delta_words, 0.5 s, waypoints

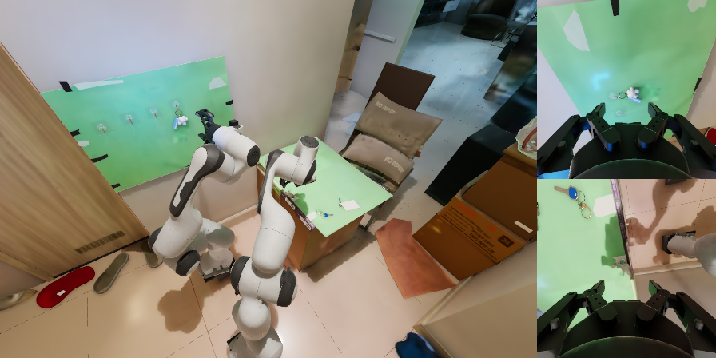R 116 795 725, -10 96 25, -93 0 -36, 85. L -282 488 771, -71 7 70, -6 98 -17, 85. Camera 1512, 0 72 69, 100 0 0

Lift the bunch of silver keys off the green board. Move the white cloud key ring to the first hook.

R down 1 away 4 tipnear 1 L left 4 down 2 away 1 tipaway 1
